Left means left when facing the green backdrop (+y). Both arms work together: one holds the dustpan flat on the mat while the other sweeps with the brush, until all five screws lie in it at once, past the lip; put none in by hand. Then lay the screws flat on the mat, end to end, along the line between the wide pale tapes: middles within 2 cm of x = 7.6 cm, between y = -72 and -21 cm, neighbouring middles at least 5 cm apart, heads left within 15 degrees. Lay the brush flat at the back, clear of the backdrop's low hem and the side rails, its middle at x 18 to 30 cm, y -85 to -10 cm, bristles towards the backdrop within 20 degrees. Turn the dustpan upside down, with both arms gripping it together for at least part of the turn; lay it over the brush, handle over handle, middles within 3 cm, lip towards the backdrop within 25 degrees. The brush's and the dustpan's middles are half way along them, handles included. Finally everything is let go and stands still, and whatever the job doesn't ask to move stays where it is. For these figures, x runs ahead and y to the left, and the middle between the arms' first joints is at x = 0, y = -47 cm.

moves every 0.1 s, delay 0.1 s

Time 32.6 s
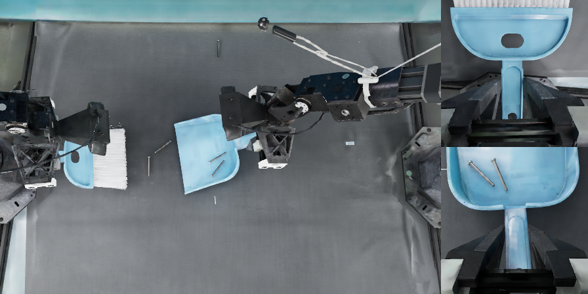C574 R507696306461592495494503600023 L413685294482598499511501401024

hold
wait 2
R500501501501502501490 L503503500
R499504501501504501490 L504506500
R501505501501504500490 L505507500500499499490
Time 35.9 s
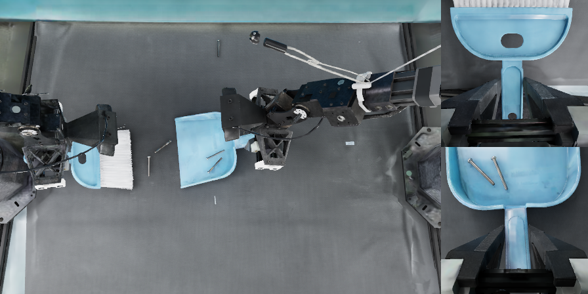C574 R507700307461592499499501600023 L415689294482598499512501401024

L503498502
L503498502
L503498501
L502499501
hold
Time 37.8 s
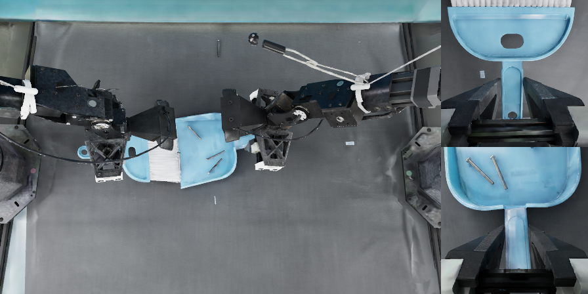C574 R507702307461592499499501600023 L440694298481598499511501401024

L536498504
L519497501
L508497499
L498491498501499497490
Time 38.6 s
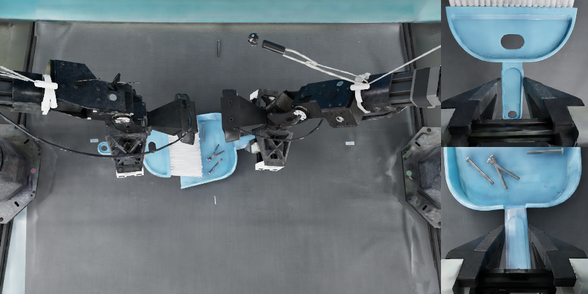C574 R507702307461592499499501600023 L447691299487599500511502401024

L458496492502500488490
L463499493501500490490
L468501494501500492490
L481501496501499495490
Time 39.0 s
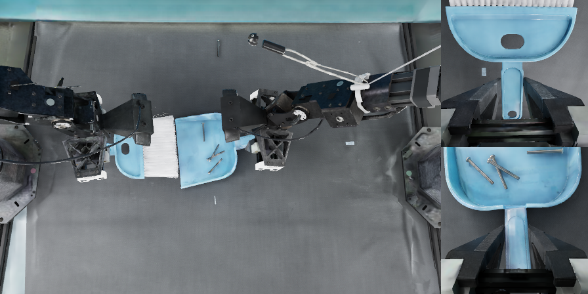C574 R507702307461592499499501600023 L435690297500600502511502401024

L490501497
L495502498
L496502498
L497501498
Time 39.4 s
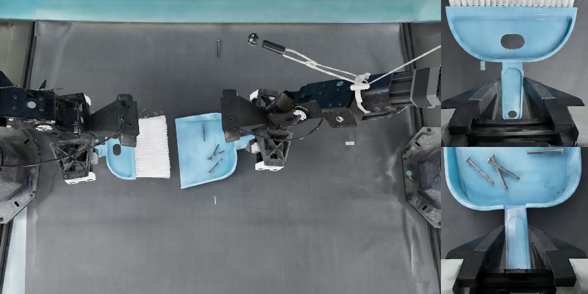C574 R507702307461592499499501600023 L432690297503600502512502401024

L497500498
L498500498
L498501499
hold
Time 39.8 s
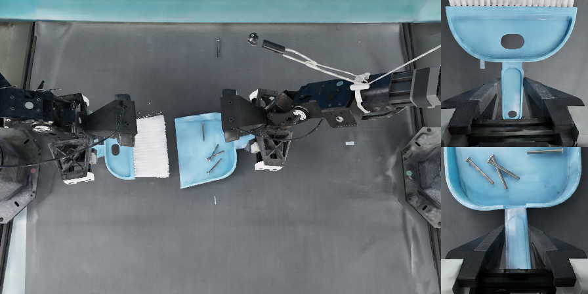C574 R507702307461592499499501600023 L431690297503600502513502401024

hold
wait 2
R500489501500501501490 L503499511
R501478500 L506498522
R507474515499502503490 L510497539499501502490
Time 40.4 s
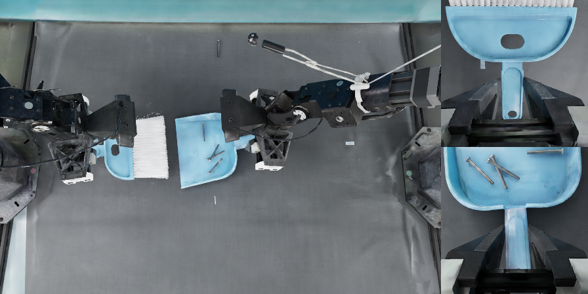C574 R507701307461592499499501600023 L431690298503600503511502401024

R513474531500503504490 L513496550499501505490
R520483546499506504490 L515495558500501508490
R526491550499506504490 L516494561500502510490
R528496548498506502490 L516494563499503511490
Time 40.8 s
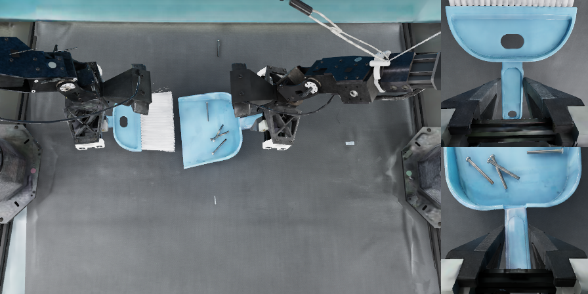C574 R512694320457590500501500600023 L436689317494600502507503400024

R529497545498506501490 L515494564499503512490
R528497544498505498490 L515494564500503512490
R527496544499505496490 L514493564500504512490
R525496546499504495490 L514492560500504511490
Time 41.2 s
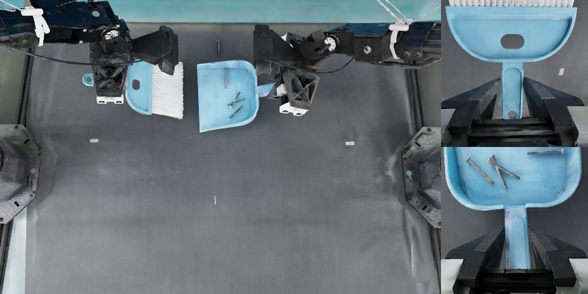C574 R520693335457590501506501600023 L440688336481598502502503400024

R524497547499503495490 L512493556500503510490
R525500546498503495490 L509493545500501506490
R525500545499503495490 L507493536
R518508531499502497490 L504494522
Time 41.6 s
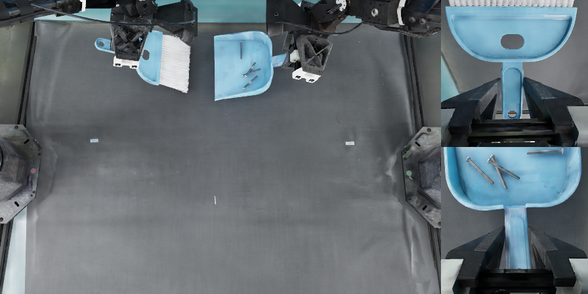C574 R528692351463593502509501600023 L444687352470595503498502400024

R510516518 L501495512
R504513506 L500495507
R500506501 L500495505
R500500500 L500495505
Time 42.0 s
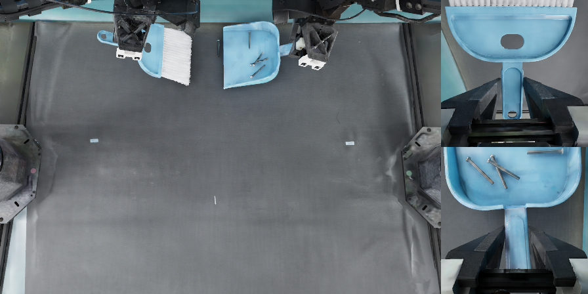C574 R532696358465594502510501599023 L444686355470595503498502400024

L500495505
L500497503
L500498501
hold
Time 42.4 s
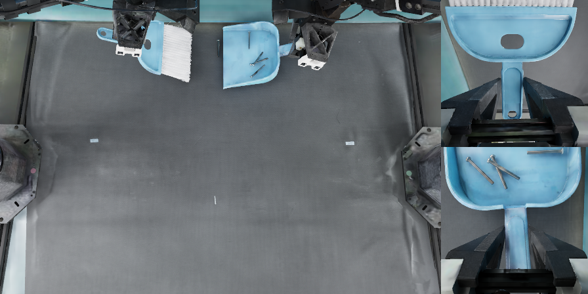C574 R532696358465594502510502599023 L444686357470595503498502400024

hold
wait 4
R500504501 L506501500
R500508502501500500490 L510504499
R500510503 L513506499500500501490
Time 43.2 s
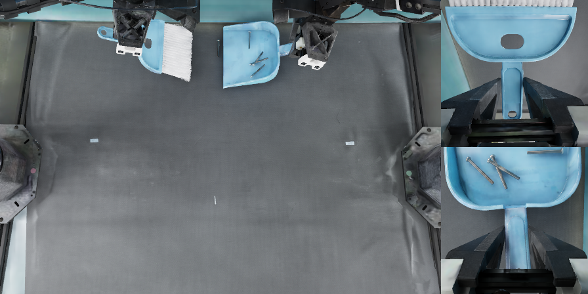C574 R532696358464593502511502599023 L445685357471596503498503400024

R500508501502500500490 L511508497
R501508500 L510508495
R501509498 L510507495
R503511496 L510507495499499501490
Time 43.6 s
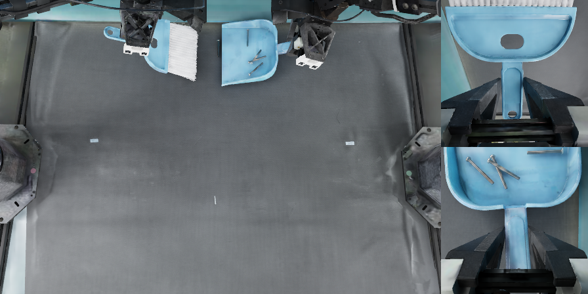C574 R531698360463593505511499599023 L448686357471595503498503400024

R503511495 L510507496
R503511495 L509507496
R503509495 L506506496
R503506495 L504505496
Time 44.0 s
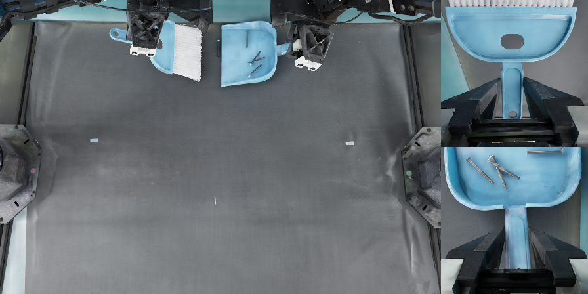C574 R531700360463593505511499599023 L450688357470595503499503400024

R503505495 L503504496
R503505495 L503503496
R503505495 L502502498
R502504496 L501502498
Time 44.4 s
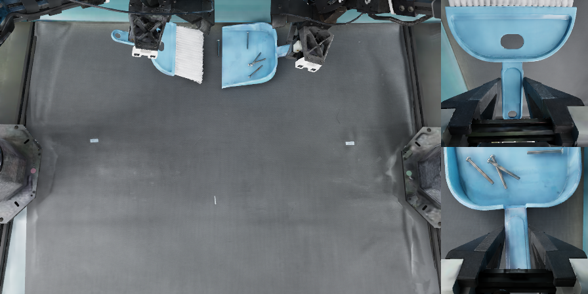C574 R531701359464593505511499599023 L451688357470595503499502400024

R502503498
R501501498
hold
R501501499
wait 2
L507505502499501500490
L513510505
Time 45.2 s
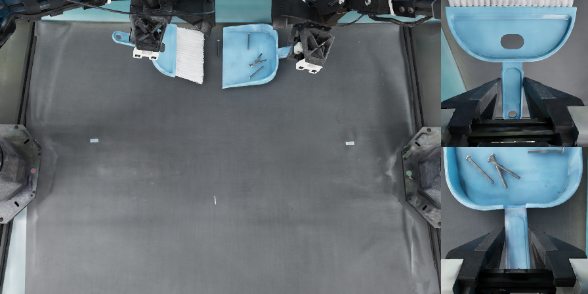C574 R532701359464593504511500599023 L452689357470595502499502400024

L516513506499502500490
L517512506500503500490
L511507503
L507503501
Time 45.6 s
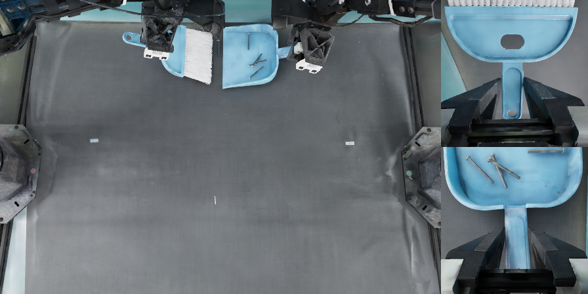C574 R532701359464593504511500599023 L456693358469595502498501400024

L504501499
L503499500
hold
hold
hold
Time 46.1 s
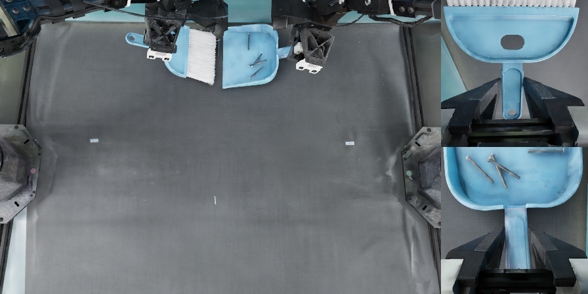C574 R532701359464593504511500599023 L457693358469595502497501400024

hold
hold
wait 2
R499501500 L510502500
R499502500 L521504500
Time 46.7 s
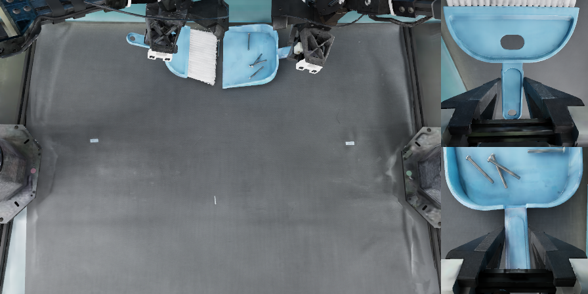C574 R532701359464593504511500599023 L458693358470595503497502400024

R500503500 L529504499
R500503499 L533503497
R500503499 L531502495
R499503499 L527502492
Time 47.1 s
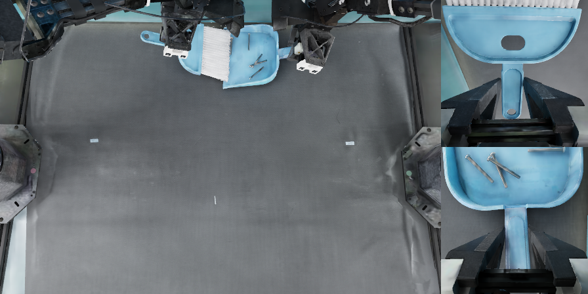C574 R532702359464593504510500599023 L466694360469595502497502400024

R499502499 L515501495
R499501499 L506500498
L494491500500499497490
L487484500500499494490
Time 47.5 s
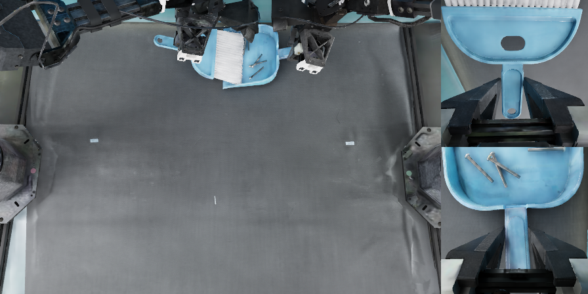C574 R532703359464593504510500599023 L472695358470595502496501400024

L471482501500499489490
L458483504501499485490
L456489504501498486490
L459494504501498488490
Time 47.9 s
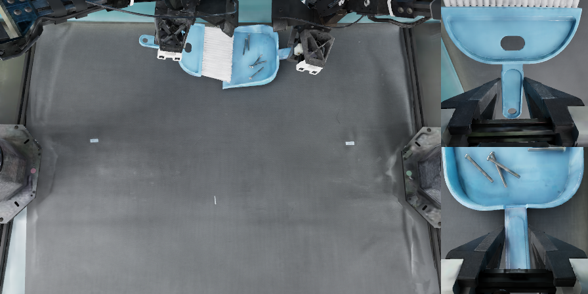C574 R532703359464593504511500599023 L463692358481598502496501400024

L475496500500499493490
L488496499500500496490
L496497498
L497496498
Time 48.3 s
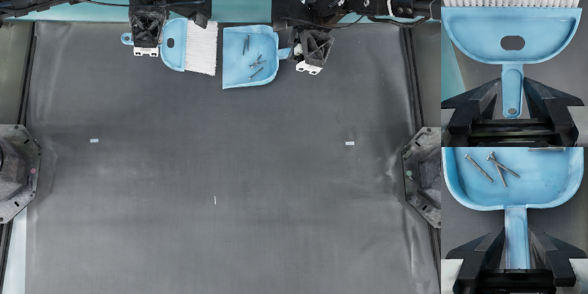C574 R532703359464593504511500599023 L456692359489599502497502400024

L497496499
L497496499
L498497499
hold
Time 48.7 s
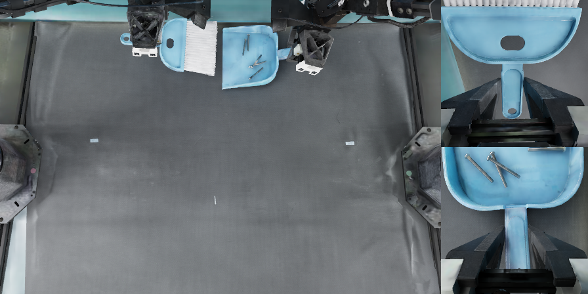C574 R532703359464593504511500599023 L455691358489599502497502400024

hold
hold
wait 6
R500495492 L501501490
R500490485500500502490 L502499480
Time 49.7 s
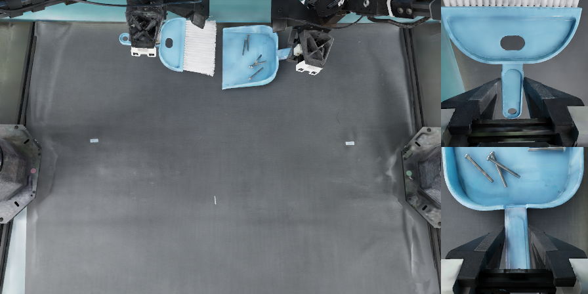C574 R532703358464593504511500599023 L455691358490599502497502400024

R500490468500499504490 L504499470500494500490
R499491457501498506490 L506500462501490499490
R498492451502498507490 L506501464501481499490
R498494448501498507490 L507501469502474498490
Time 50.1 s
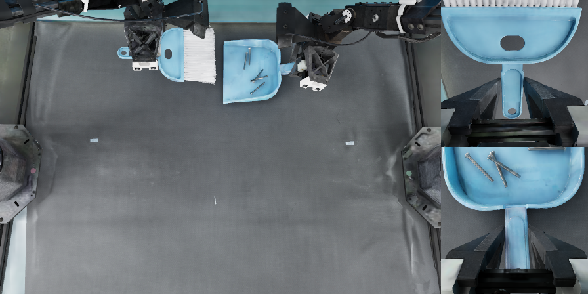C574 R532702347461592502510502600023 L455691349490600502508502400024

R499495448501499505490 L507502473502469498490
R501497448501500503490 L508502474502469498490
R501497447 L512503476502469498490
R501498447 L515504477501469498490
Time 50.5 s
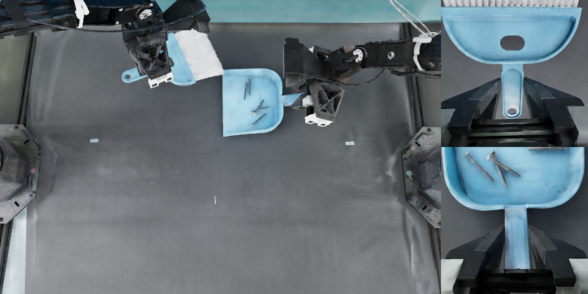C574 R532701328456590502508502600023 L458691340493600501546504411024

R502498447 L518506481501469498490
R502499447 L520507485502469498490
R502499447 L523509489502469498490
R502499448 L525512492502469499490
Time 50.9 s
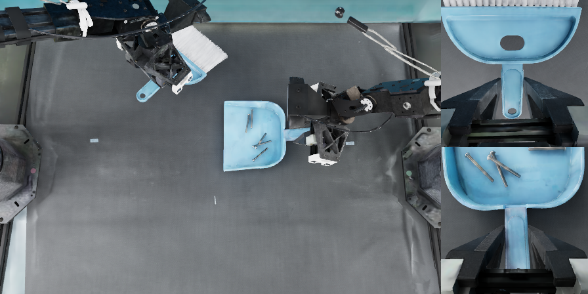C574 R533700308456590502511503599023 L465691335497600500578503438024

R502499449502497501490 L525516494502469499490
R502500448503496501490 L524518495502469499490
R501500451503495501490 L521520496502471499490
R500500452504494501490 L518522497502472499490
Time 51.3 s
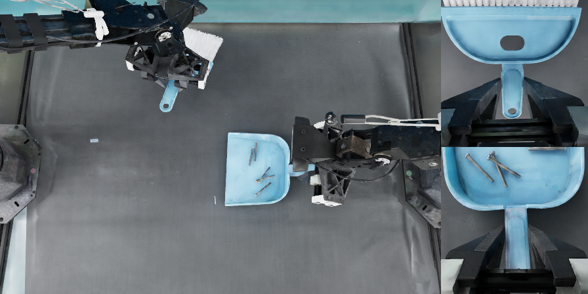C574 R534701289457590503514504599023 L472695334499600501597501475024

R499504464504494501490 L515523497501480499490
R498508477504494501490 L513523498501488500490
R497508491503495500490 L509517498500495501490
R497505497502496500490 L506511498
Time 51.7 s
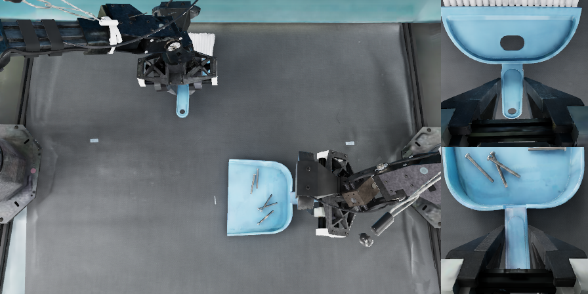C574 R534702278456590504512501599023 L477700334501600502600499499024

R497502499 L504507498
R497501500 L503507497
R497501499 L503506497
R497501500 L504506498
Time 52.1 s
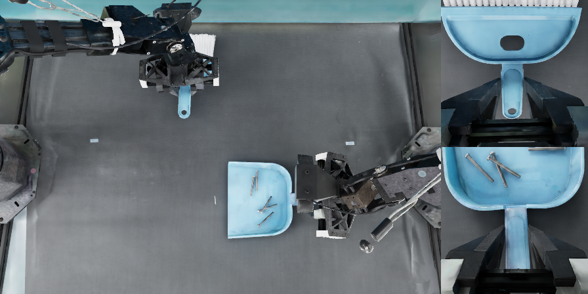C574 R534703278456590504510500599023 L477701334501600502600499499024

R497500499 L502504498
R497500500 L501503499
R498500500
hold
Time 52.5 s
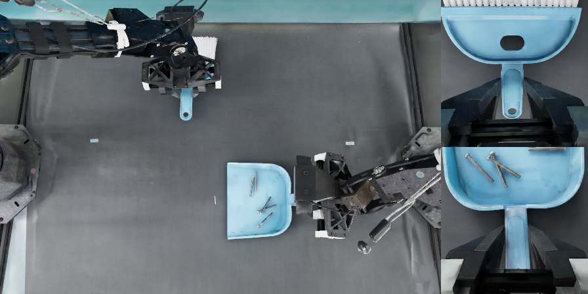C574 R534703277456590504509500600023 L478702334500600502600500499024

hold
hold
R500502500 L500508500502500500490
R500504500499500499490 L500515500503500501490
R500505500 L499519500503500502490
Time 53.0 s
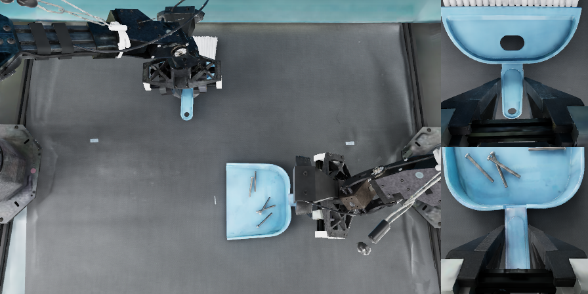C574 R533703277456590504509500600023 L479703334500600504600500499024

R501505500 L496520499502501502490
R500503501 L496513499
R501502502 L496507498
R501501502499501499516 L495504498500500502517
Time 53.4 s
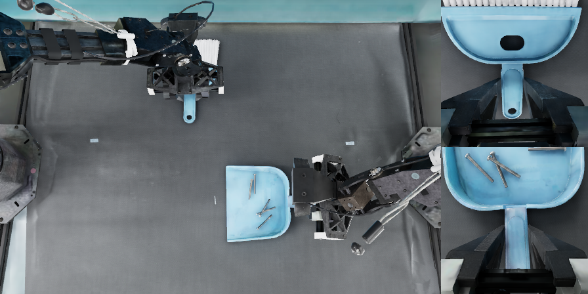C574 R533705277457590503508500600023 L479708335500600506600500499024

R501500502499501499516 L495504498500500502517
R501500502499502499513 L495503498500500501513
L496502498
L496502499
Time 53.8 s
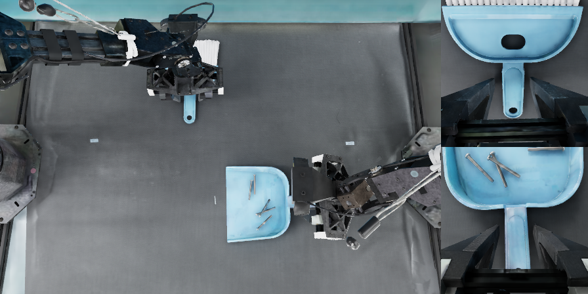C574 R534705277457590503508501600038 L479709334499600507600501499039

L498501500
hold
R500486500 L499492500
R500472500 L499484500
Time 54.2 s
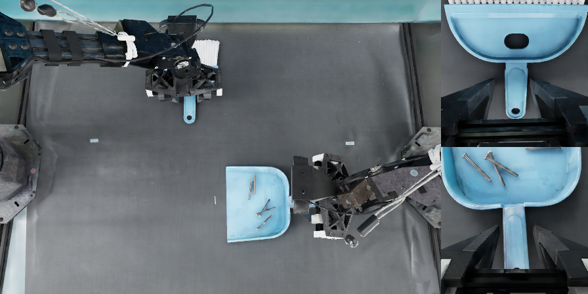C574 R534704277458591503509501600038 L478709334498600506600502499039

R495462498501493492500 L500470500
R492459496502486484500 L503457501
R482471490503480474500 L508445491505512488509
R473483485503476469500 L513438480509523478509
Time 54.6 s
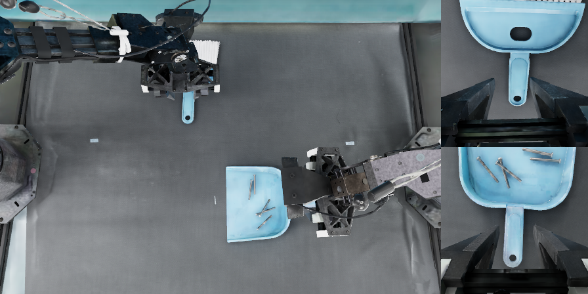C574 R532693277471596502495496600038 L476701333498600506600502498041

R463496482504469474500 L512433468514532470505
R456501480504465481500 L507434461516535469500
R457506480502465491500 L498436460518534468500
R461510478501466496500 L493438460520533468500
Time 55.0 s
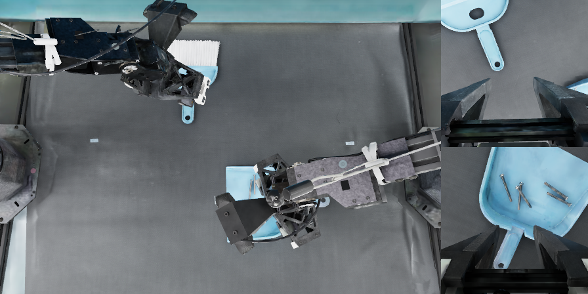C574 R519691272499600502456498590038 L479678322535592516588474459048

R481514482500478499500 L486442460522532468500
R499517488500490500500 L481445460523531469500
R505510493500497501500 L474449461525528468500
R505506496 L469453462526526467500
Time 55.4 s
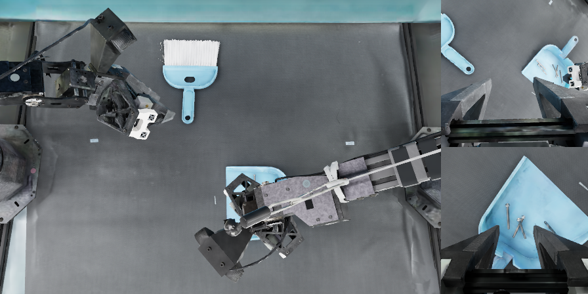C574 R512696268500600502436499577038 L473657307573566517551463422048

R504502497 L464459463528524466500
R505501497 L460464466528522466500
R505501497 L461473471526517469500
R505501497 L464480476523514472500
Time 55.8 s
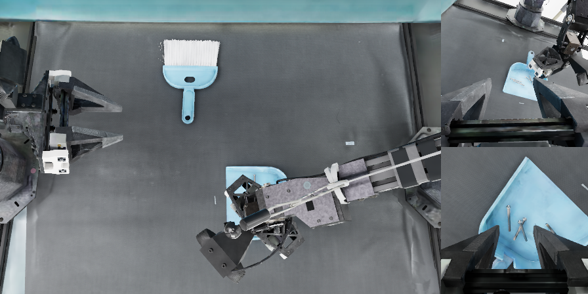C574 R512697267500600502436498577038 L458641294597525508513480403048

R503500498 L473488483518509479500
R502499499 L481494488513506485500
L491499494507503492500
L499501497503501497500
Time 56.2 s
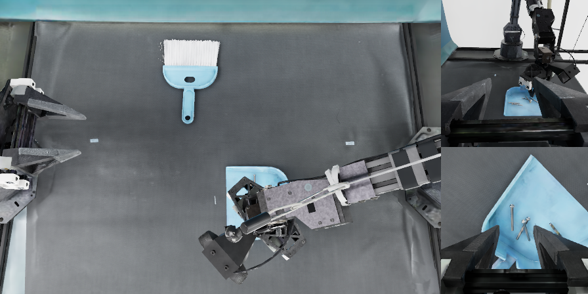C574 R513698267501600502435499576038 L448635288600497499499499400048

R500498500 L503502499
L504503500
R499498499 L504503500
R499498500 L504503500
